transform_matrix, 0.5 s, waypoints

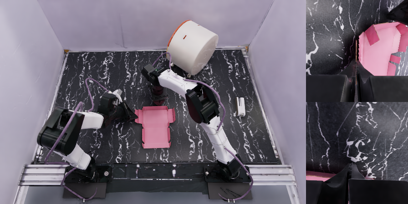R 364 -9 15, 16 2 -99, 22 -98 2, 0. L 284 114 26, 51 -59 -62, 3 -71 70, 1. Camera -194 11 966, 51 1 -86, 0 -100 -1
right matrix: 0.963 0.218 0.157 0.364 0.218 -0.976 0.017 -0.009 0.156 0.018 -0.988 0.015; gripper: 0.000
left matrix: 0.860 0.029 0.509 0.284 0.375 -0.712 -0.593 0.114 0.346 0.701 -0.624 0.026; gripper: 0.001

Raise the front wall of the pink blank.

right matrix: 0.963 0.223 0.153 0.346 0.221 -0.975 0.035 -0.007 0.157 0.000 -0.988 0.026
left gripper: 0.000
